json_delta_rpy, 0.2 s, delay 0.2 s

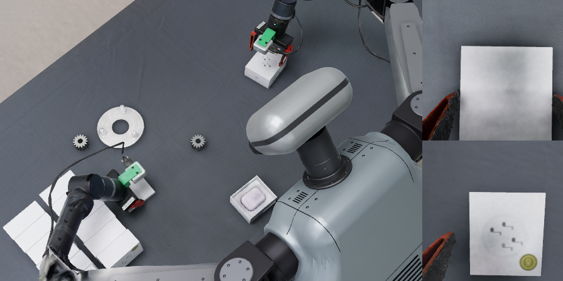R 478 -317 91, -8 33 -94, 97 22 -1, 91. L 433 236 17, -2 -43 -90, -100 3 1, 76. Camera -81 399 1390, 32 -28 -90, -66 -75 0

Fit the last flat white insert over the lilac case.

{"right": {"grip": 1.00}, "left": {"position": {"x": -1.2, "y": -1.3, "z": 11.4}, "grip": 0.38}}
